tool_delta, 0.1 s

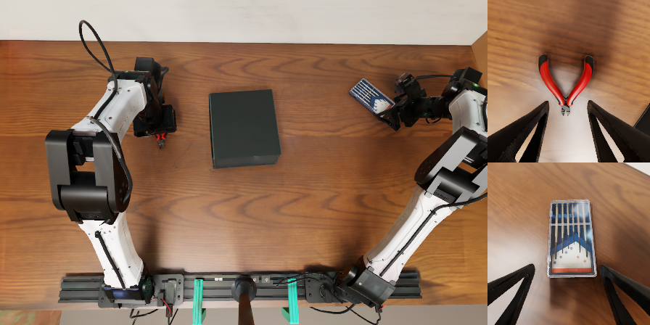R 472 760 446, -43 79 43, 72 2 69, 89. L -216 756 352, -1 100 4, 99 0 13, 52. Camera 790, 3 94 33, 100 -3 0

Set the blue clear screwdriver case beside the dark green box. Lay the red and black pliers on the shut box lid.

R497504505499500499501 L494498521501494499499
